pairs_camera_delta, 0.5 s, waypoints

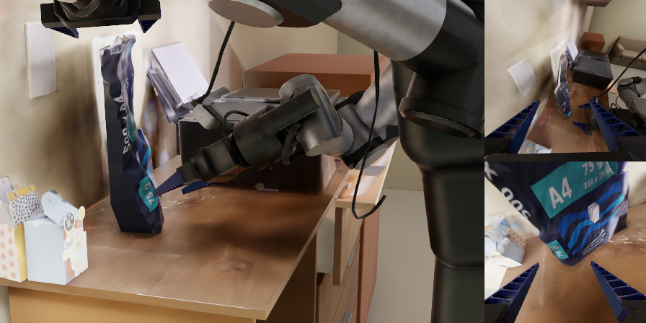R -122 50 1212, -85 39 35, 38 0 92, 103. L -204 -203 1067, -3 13 99, 100 -9 4, 102. Camera 424, 0 -97 -24

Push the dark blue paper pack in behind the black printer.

R: position x=-23 y=+6 z=+1 rotation rx=-0.7 ry=+0.4 rz=+0.1 | L: position x=+0 y=+1 z=+0 rotation rx=-0.2 ry=+0.1 rz=+0.0 grip=+1
